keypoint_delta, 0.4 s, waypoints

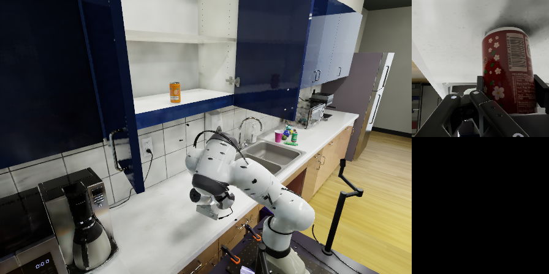R 96 828 1078, 43 58 69, -85 0 53, 58. Camera 888, 0 37 93, 100 0 0

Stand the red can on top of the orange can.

R500421500467498523536499480
